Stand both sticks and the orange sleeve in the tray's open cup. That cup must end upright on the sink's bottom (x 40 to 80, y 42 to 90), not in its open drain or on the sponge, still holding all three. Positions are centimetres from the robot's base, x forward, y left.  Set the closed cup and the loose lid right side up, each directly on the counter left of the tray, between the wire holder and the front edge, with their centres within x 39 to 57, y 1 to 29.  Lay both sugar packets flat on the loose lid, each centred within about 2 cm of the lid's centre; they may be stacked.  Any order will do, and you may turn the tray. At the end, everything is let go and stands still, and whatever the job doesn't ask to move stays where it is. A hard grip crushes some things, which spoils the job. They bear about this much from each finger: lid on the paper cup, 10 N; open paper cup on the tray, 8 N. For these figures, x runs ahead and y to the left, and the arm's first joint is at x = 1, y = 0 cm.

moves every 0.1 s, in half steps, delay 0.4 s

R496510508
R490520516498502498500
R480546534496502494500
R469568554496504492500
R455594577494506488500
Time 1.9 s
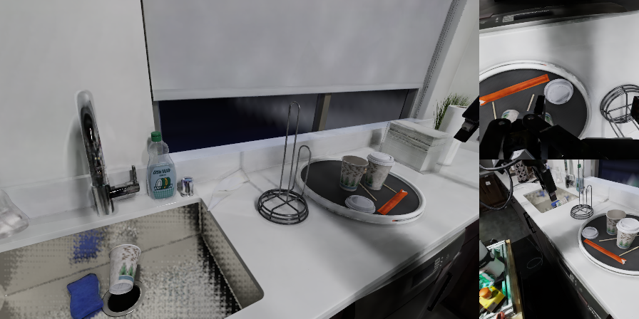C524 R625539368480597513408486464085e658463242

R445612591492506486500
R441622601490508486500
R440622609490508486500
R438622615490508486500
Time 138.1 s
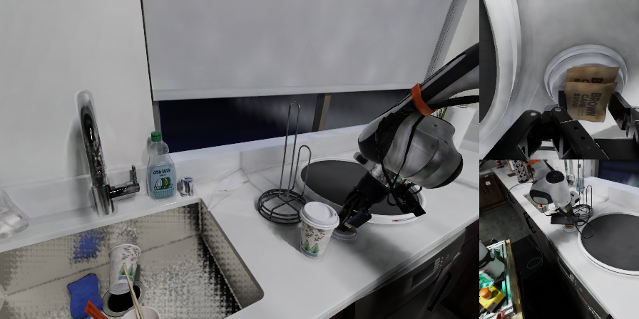C524 R577609384464593511472501404050e628466305

R502456500
R506438500
R520414496
R534396488
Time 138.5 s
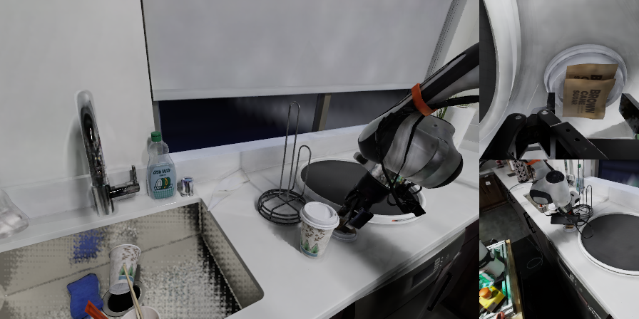C524 R577608384464593511472501404066e628466304

R544384481
R552378475
R548394475
R544414475
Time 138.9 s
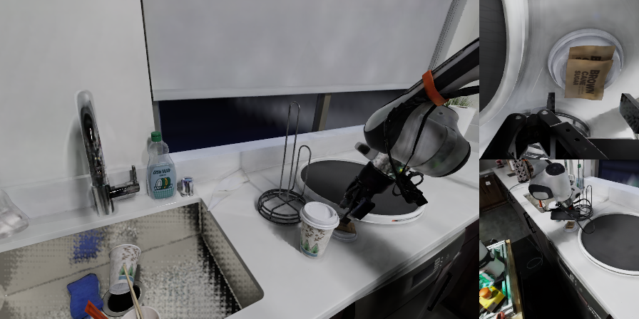C524 R576600385463592511473500404066e630463299

R530450482
R520478486
R514496492
R510504496
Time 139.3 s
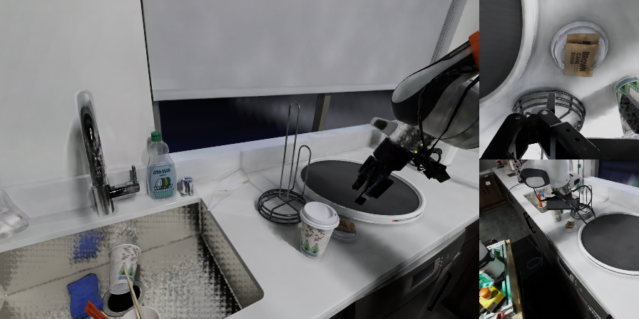C524 R582583383463592511473500404066e634458285

R508504498
R508502500
R506502500
hold
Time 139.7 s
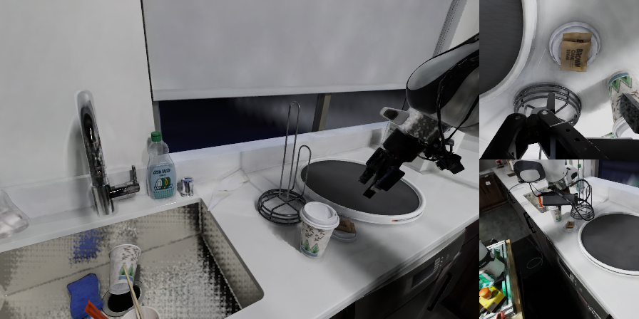C524 R584578381463592511473501404066e636457278

hold
hold
R496500500
R496500500
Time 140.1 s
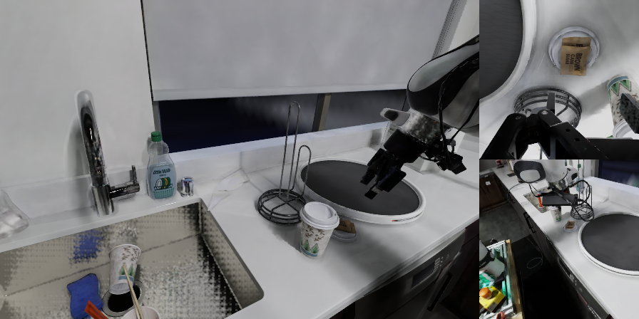C524 R585579381464593511472500404066e636457278

hold
hold
hold
hold
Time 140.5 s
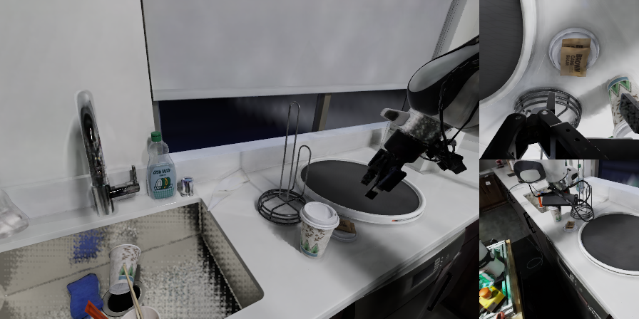C524 R585579381464593510472500404066e636457278

hold
hold
hold
hold
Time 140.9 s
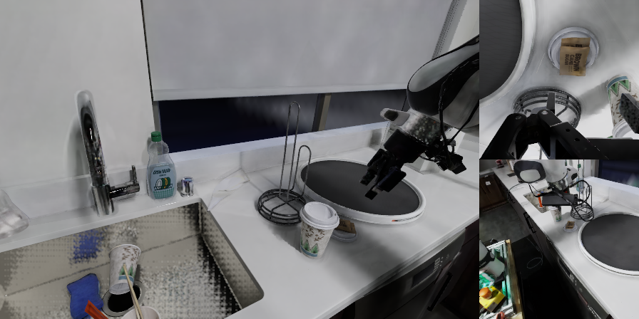C524 R585579381464593510472500404066e636457278

hold
hold
hold
hold
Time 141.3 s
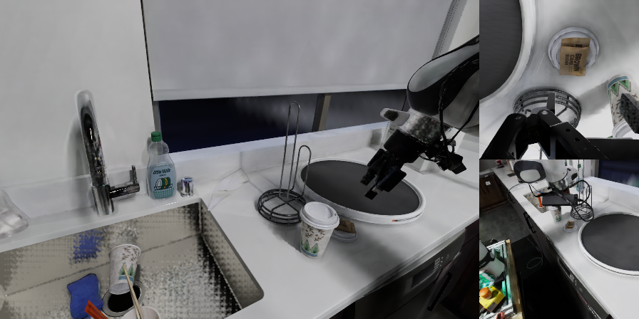C524 R585579381464593510472500404066e636457278

hold
hold
hold
hold
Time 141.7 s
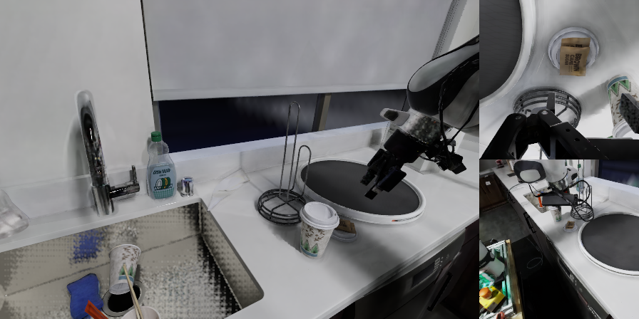C524 R585579381464593510472500404066e636457278

done
